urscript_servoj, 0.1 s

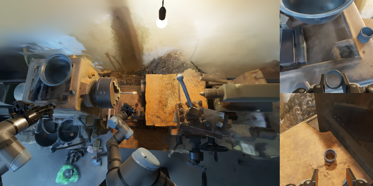R joints -44 -148 -92 -24 58 78, 677 39 -161, 45 -32 -84, -57 -82 0, 50. L joints -52 -93 -98 -56 66 43, 617 425 336, 54 -10 -84, -18 -98 0, 29. Camera 521 -160 1051, 24 11 -97, 3 -99 -11
servoj([-0.7753, -2.5874, -1.6030, -0.4180, 1.0058, 1.3630]) # right
rq_move(111) # right
servoj([-0.9080, -1.6188, -1.7086, -0.9802, 1.1556, 0.7480]) # left
rq_move(170) # left

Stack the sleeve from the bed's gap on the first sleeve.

servoj([-0.7823, -2.5992, -1.5867, -0.4184, 1.0060, 1.3618]) # right
rq_move(110) # right
servoj([-0.9143, -1.6258, -1.6962, -0.9825, 1.1615, 0.7391]) # left
rq_move(255) # left
